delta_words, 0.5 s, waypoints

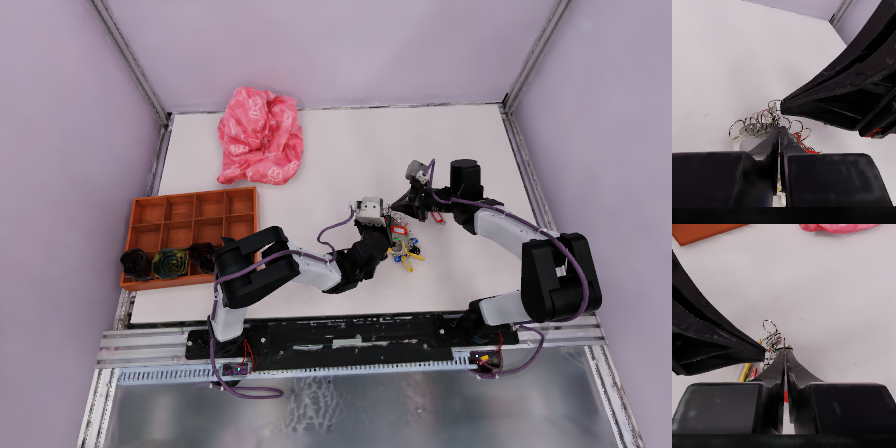R 150 828 488, -90 34 27, 29 1 96, 3. L 130 839 459, 34 14 93, 89 -36 -27, 2. Camera 947, 0 89 47, 100 0 0

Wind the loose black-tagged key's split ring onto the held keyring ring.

R left 1 down 2 near 2 tipaway 0 close 3 L close 2
